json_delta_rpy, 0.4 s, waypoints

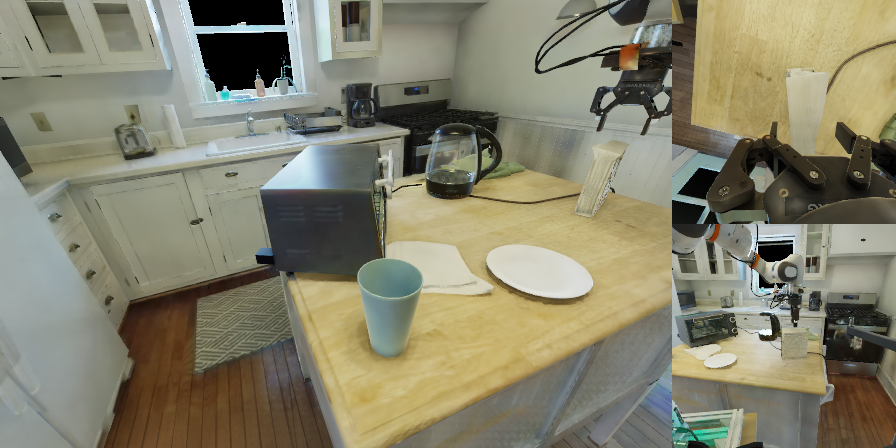R 419 -511 208, 1 0 -100, 100 -4 1, 78. Camera 295 483 379, 71 -53 -47, -63 -78 -7

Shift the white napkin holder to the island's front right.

{"arm": {"position": {"x": -0.4, "y": -0.5, "z": -75.1}, "rotation": {"roll": 0.1, "pitch": 1.0, "yaw": 2.0}, "grip": 1.00}}
